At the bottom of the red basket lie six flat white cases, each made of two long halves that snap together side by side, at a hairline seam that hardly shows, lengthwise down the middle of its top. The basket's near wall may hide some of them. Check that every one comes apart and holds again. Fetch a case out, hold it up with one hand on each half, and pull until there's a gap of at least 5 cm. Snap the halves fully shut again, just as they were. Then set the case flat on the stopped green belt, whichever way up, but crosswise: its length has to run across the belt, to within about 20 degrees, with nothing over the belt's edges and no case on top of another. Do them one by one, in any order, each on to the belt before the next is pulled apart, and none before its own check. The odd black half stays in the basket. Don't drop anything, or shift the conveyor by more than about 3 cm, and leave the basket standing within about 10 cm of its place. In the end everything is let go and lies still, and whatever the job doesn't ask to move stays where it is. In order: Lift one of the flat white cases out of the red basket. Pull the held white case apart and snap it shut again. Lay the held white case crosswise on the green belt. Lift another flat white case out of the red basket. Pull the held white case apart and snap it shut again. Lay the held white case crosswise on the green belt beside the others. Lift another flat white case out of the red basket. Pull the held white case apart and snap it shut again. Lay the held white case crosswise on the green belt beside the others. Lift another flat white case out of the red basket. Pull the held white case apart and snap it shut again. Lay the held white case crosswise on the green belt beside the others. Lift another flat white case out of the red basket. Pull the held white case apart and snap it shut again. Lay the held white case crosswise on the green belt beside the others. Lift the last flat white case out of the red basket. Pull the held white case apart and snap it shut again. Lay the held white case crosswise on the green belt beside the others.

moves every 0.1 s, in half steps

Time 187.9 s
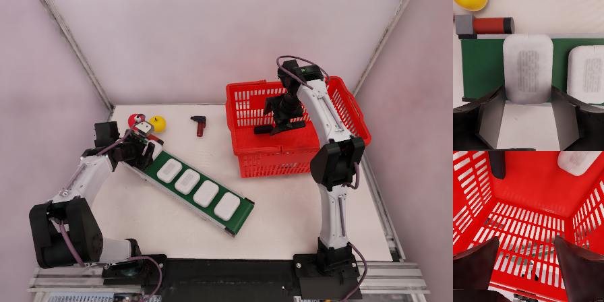C555 R538672397493598520521521405078 L424687377533569564584510446060

R570614464461554468500 L512508489497504494490
R569614457462552467500 L508506490
R558588466470542473500 L505502493
R552578472477536475500 L502500496
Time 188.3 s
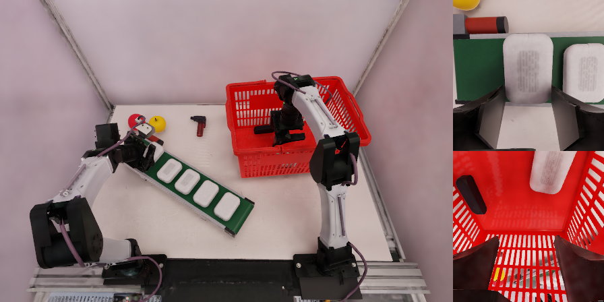C555 R543685393505600506503505400078 L425688376536569563583507445060

R547570474483530478500
R544570468481526479500
R543558470483522481500 L500496500
R538540476488518484500
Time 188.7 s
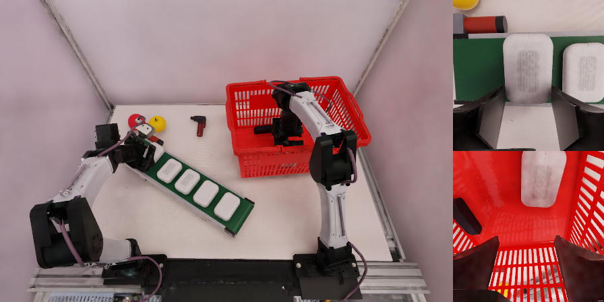C555 R545693391510600500494500400078 L425688376536569563583507445060

R535536476489514485500 L500496500
R534536475489510485500 L499496499
R532534476489510485500
R531528478491508487500
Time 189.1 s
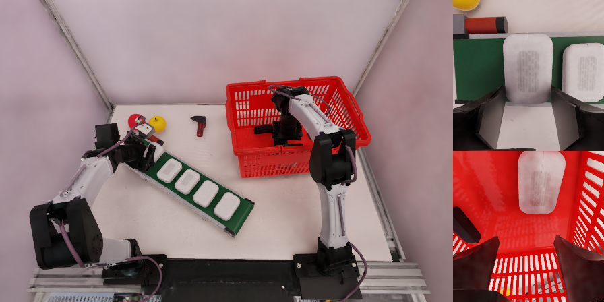C555 R546697391511599498491499400078 L425688376536568563583507445060

R531528478491508487500
R531530475488508487500
R531524475488508487500
R531520475488506487500
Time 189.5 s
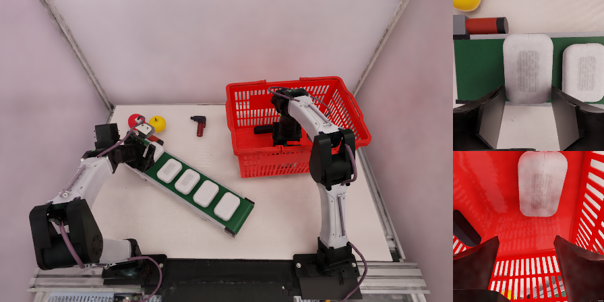C555 R546699391511599499490500400078 L425687376536568564583508445060

R531518472488506487500
R531518472488506487500
R531518472488506487500
R531516472488506487500
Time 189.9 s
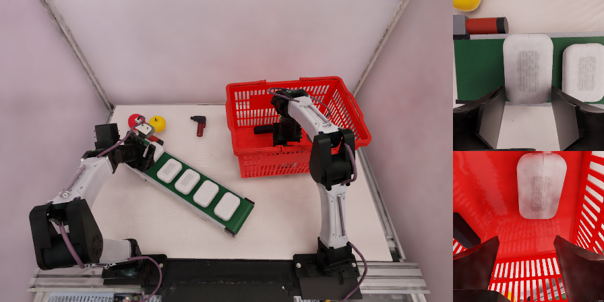C555 R547700391513599498489499401078 L425687376536568564583508445060

R527512476489504488500
R521506481493504493500
R515502487493502495500
R509500489
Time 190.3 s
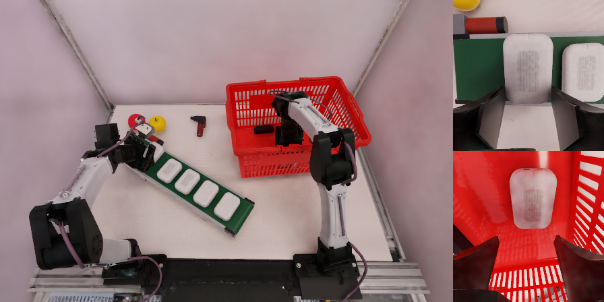C555 R550702388517598494487496401078 L425687376536568563583507445060

R503496497
R499496501
R496496504
R495496507
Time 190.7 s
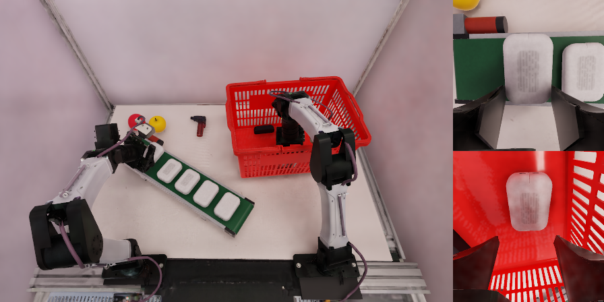C555 R551702387517598492487495401078 L425688376536569563583507445060

R495496507
R495496507
R496498504
hold
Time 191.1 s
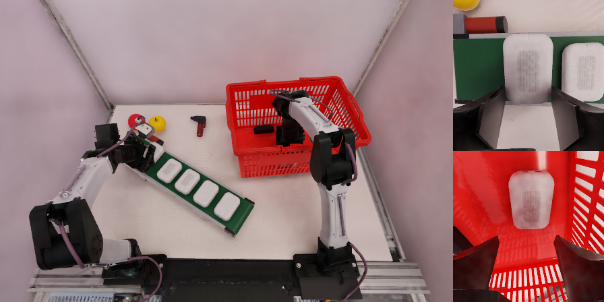C555 R550701388517598493487496401078 L425688376536569563583507445060

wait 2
R497516494500500497500 L500514500494500500490
R499532487500500494500 L499526499492500500490
R501548486500502494500 L500538497486500499490
R504556486499502493500 L500546497483500499490
R499544499505502493500 L502546496483500499490
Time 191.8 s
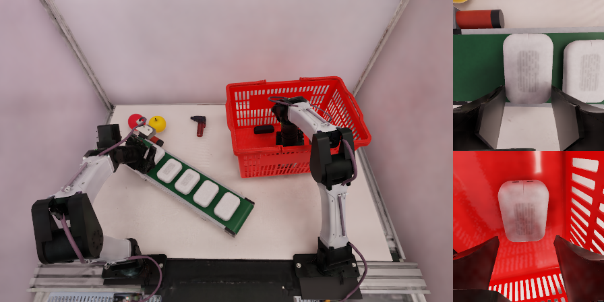C555 R551707386519598490486493401078 L425692375536572560583504445060

R496540504506502495500 L502540496486500499490
R496536501504500496500 L501530499489500499490
R497536500 L503524497492500500490
R499528499 L504520499493500501490
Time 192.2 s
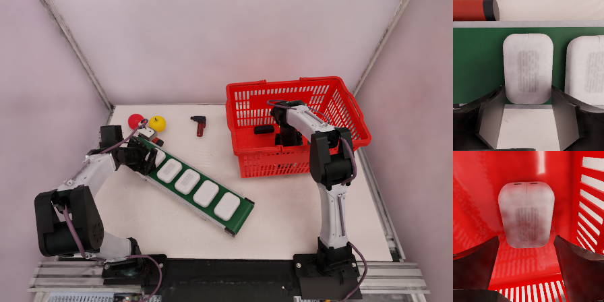C555 R551710386519598493486495401078 L425695375536574557583502445060

R499522499 L504514499
R500520494 L504512499
R500518492 L504510499
R500518492 L504510499
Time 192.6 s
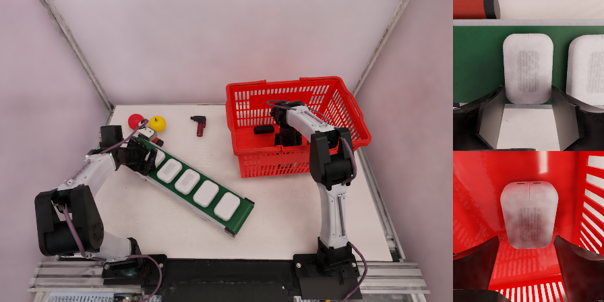C555 R551711387519598494486496401078 L425696375535575557584502445060

R500518492 L504510499
R499514493 L503508500
R499512496 L503508500
R500506497500502497460 L503508500496502498516
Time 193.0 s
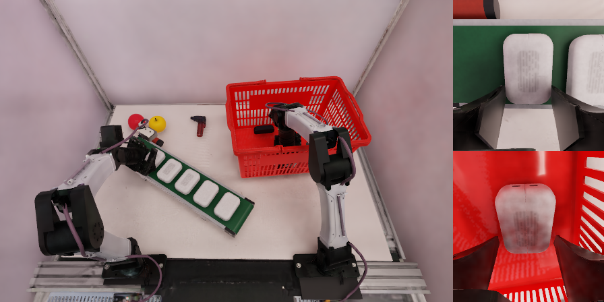C555 R551713386520598493486495401073 L425696375535575556584502445060

R500502500501502499460 L503508500497502500516
R503500500500502500460 L503508500499502499515
R503500500500500500460
R501500499500500500460 L501488501
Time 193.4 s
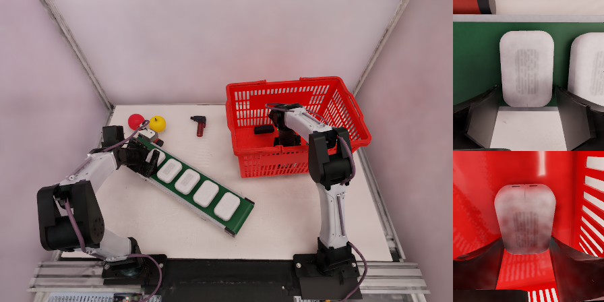C555 R551713386521598493486495401060 L425698375536576554584499445074

R503500500500500500460 L501488501
R501500501 L501488501
R501486504 L501476501
R501472507 L501464501
R499448514 L503444500
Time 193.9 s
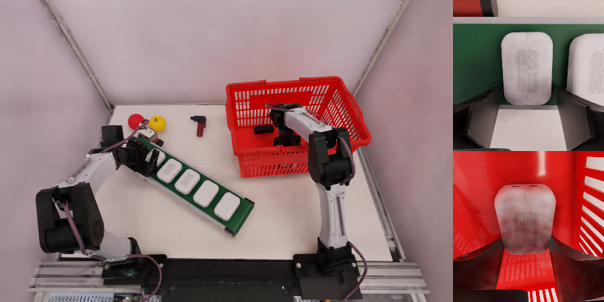C555 R551713386521598492486495401060 L425696375535576555584501445074

R499424523 L501430499
R495396524504496502490 L516410494495500494500
R495380512506490503490 L528402483488498489500
R486370502508478506490 L554400467476496479500
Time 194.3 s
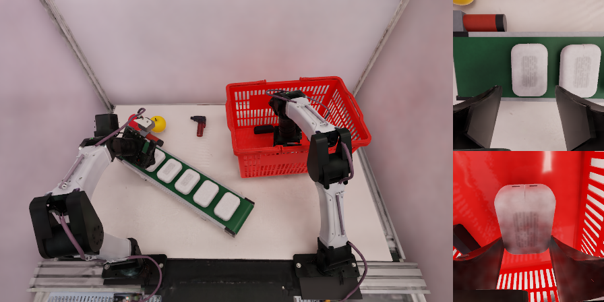C555 R549700392520598497487500401060 L426683376536574556584501445074

R477362499512464508490 L575402451465494470500
R466358498519454512490 L591406440455492462500
R456356496523446514490 L597412431448490458500
R451358488528442516490 L600420429444488456490
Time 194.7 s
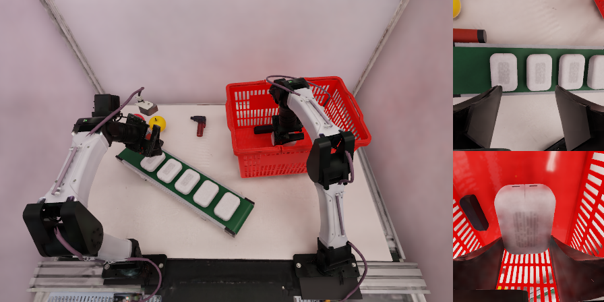C555 R546687394517598507503506400060 L438665373546574549583484447073

R446354484530440519490 L600432429439488456490
R442352480533440522490 L599434430436488456481
R439352480534438523490 L599430430434488457487
R436358474534438523490 L598424433436488458480
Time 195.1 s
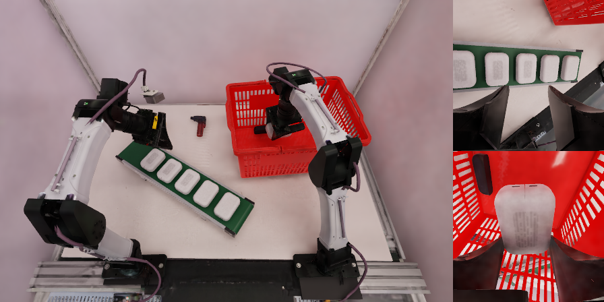C555 R540674392509598518524515404060 L451654367557573537580461454054

R435362467533436522490 L600422434436488458487
R431368457533436522490 L601418436437490460491
R429366451533436522490 L600418437435490461500
R436376447532440520490 L592424444438492464500
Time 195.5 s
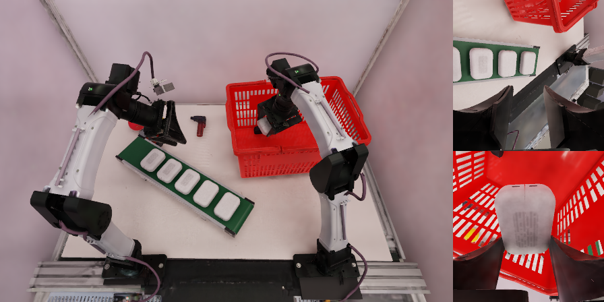C555 R530661387495596528548527417060 L467639359570568522571437468041

R440382449532444520490 L583432449442492469500
R449394449529448520490 L573440456446494473500
R445394439529446520490 L578442462448494475500
R437390430532442520490 L584442465449496476500
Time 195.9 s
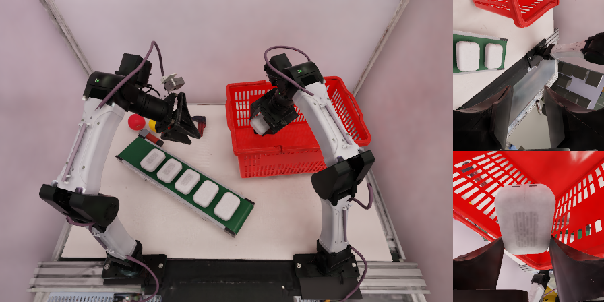C555 R524653381484593532563535430060 L479628354578562512563424482041

R433392420532440520490 L579462472456496481500
R432396413530438521490 L568480479463498485500
R447410426526448520490 L547496490472496490500
R453424427525450518490 L530500503481496493500
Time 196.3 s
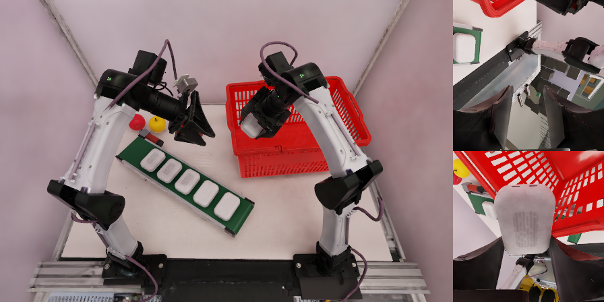C555 R515644370471589534575543450060 L488624350582558504558419493041

R452434422523450517490 L518504508488498495500
R453440427520454517490 L511506509489498497500
R447432424523452520490 L510508508492500497500
R446430422524452521490 L508508506492502497500
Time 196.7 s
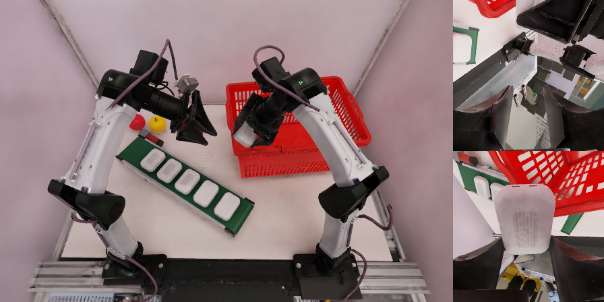C555 R510641359464589530582545465060 L489624350582557505557418496041

R451438425524454521490 L508510506492502497500
R453440427524456521490 L507510505493502498500
R459442437522460521490 L507510505494500500500
R463444450522466521490 L503506503
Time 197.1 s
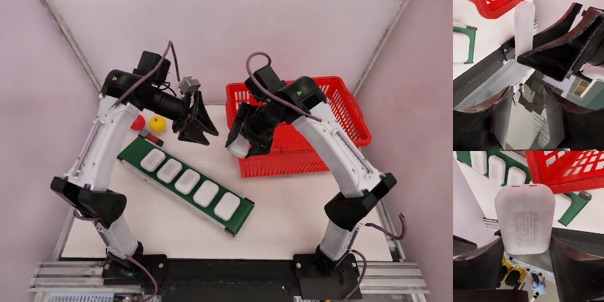C555 R505640349458587526586547480060 L490625351583556502556417498041

R467448457519470521490
R472452466517474519490
R476452470517476519490
R477450475519478521490
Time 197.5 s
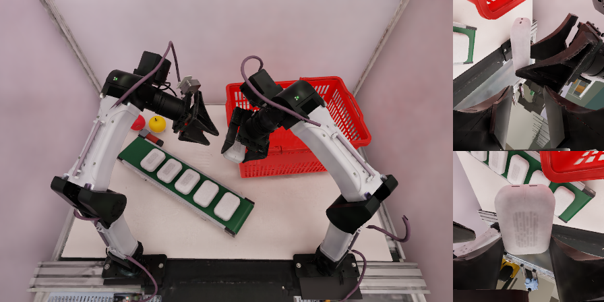C555 R502639345456587523587548486060 L490625351583556502556417499041

R479450473516480521490
R477450472516480521490
R479448473516480521490
R479450473516480521490
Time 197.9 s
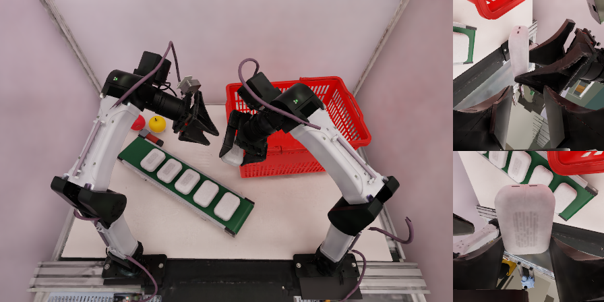C555 R501639342454586522587548491060 L490625351583556502556417498041

R483452478516482521490
R484452482516484521490
R486452488516486521490
R485450492514488522490
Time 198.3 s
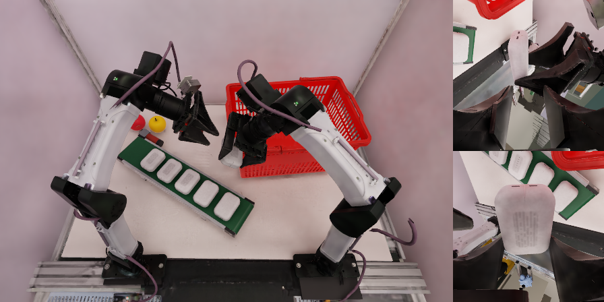C555 R501639340454586522587549493060 L490625351583556502556417499041

R485452492513488521490
R486452491513488521490
R488456492513490518490
R492464494511492515490
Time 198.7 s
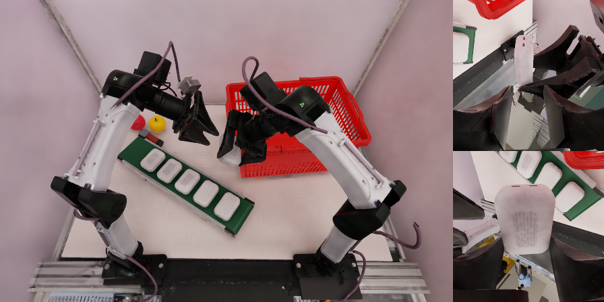C555 R500635339447582523584554498060 L490625351583556502556417499041

R493478498507496507490
R494492503
R496502504
R497504506
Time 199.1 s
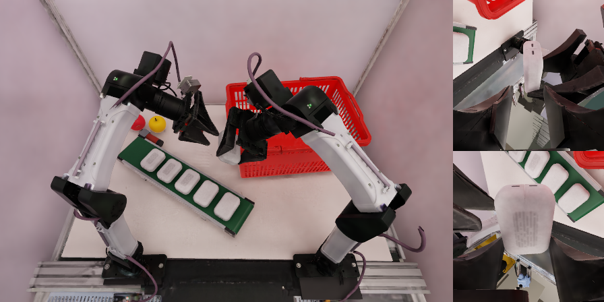C555 R499632339444579525582557501060 L490625351583556502556417499041

R497508506
R498508504
R498510504
R500510503
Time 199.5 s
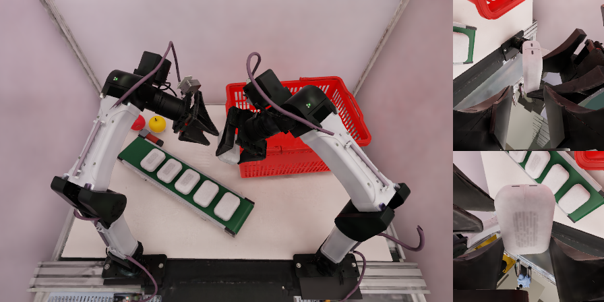C555 R499632339444579525582557501060 L490625351583556502556417499041

R500508503
R501506501
hold
hold
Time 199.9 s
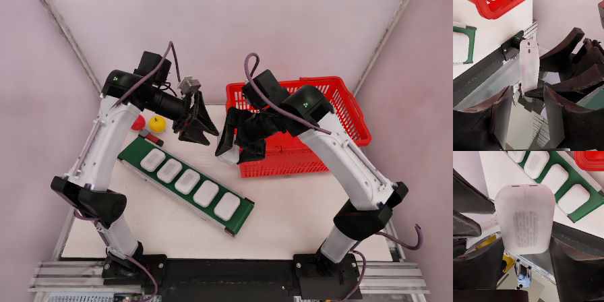C555 R498633339445580524582557501060 L490625351583556502556417499041

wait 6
L511506498500500503500
L521512497500500506500
L531520499501500507500
L535524503503498506500
L532524512501496504500
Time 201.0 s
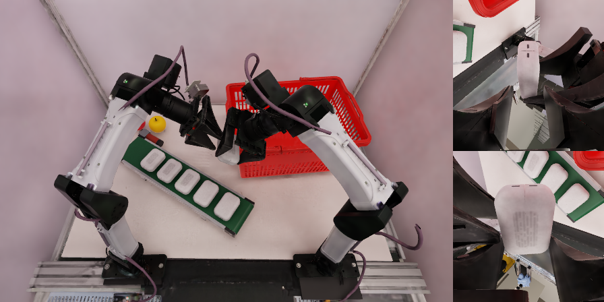C555 R499633339445580524582557501060 L495628349581559499559419498041

L528520516503494503500
L518506516506494500500
L511502515504494499500
L504498513504494499500
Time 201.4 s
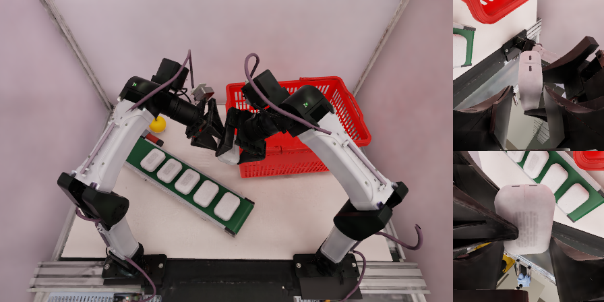C555 R499633339445580524582557501060 L498631350581559499559419499041

L501494510504496499500
L500492506
L500492506
L500492506504496499460
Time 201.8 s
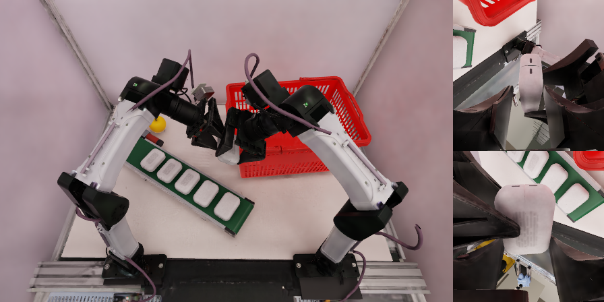C555 R499633339445580524582557501060 L498631350581559500559419499035

L498492504504498499460
L499494501503498500472
L499496501503500500473
L499496501503500500473
L499496501503500500473
R501500499500500500528 L499496501
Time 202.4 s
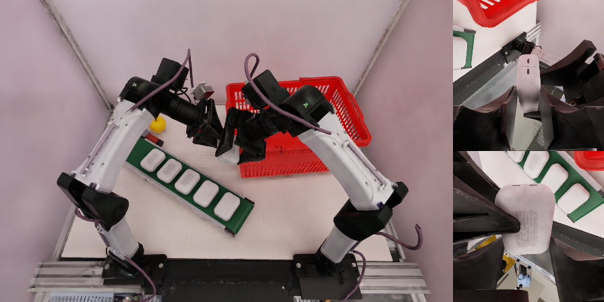C555 R498633339445580524582557501060 L498631351581559501559419499028

R501500499500500500528 L499496501
R501500499500500500526 L499496501
L500494497
L502494496
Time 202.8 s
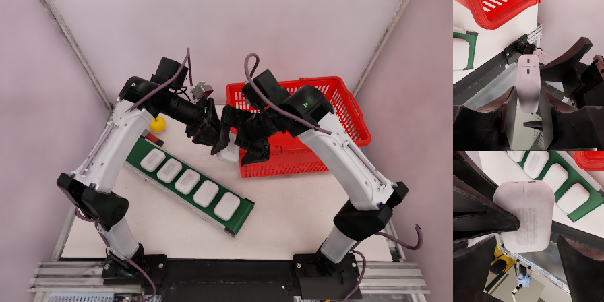C555 R498633339445580524582557501086 L498630351580560503560420498027

L502496496
L502498496
R507492493499498499500 L475484493498502489490
R512484489 L449468492497502481490
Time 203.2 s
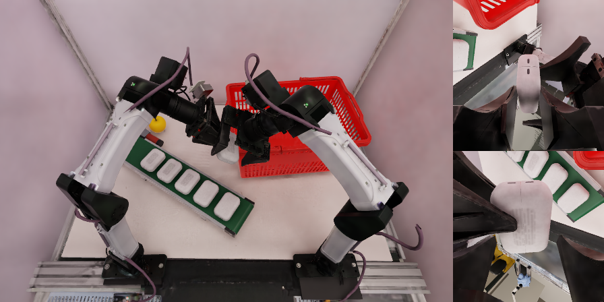C555 R499633339445580524583556501086 L497629351581559503559419497027

R513482488499498496500 L448466487495504480490
R522468486500494508500 L467482484494504473490
R541472479495490512500 L490506477493506471490
R548482481492488524500 L501518477490506468490
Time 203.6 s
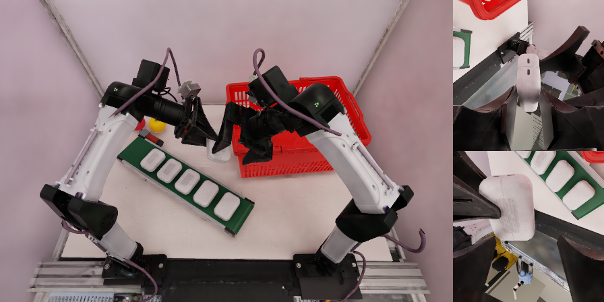C555 R501628337440577523579561501087 L491627348586550504551414498028

R543478482495484537500 L512504486493506466490
R521478484497478548500 L516496497498504464490
R497476494503476557500 L517498501497504467490
R484480506505474560500 L514502501497504470490
